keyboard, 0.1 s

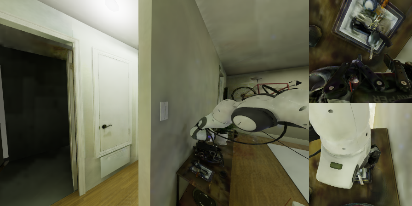R 436 557 782, -5 100 5, -95 -6 31, 58. Camera 643, 0 6 100, 100 -1 0

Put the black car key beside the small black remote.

> a2 w1 e1 x1
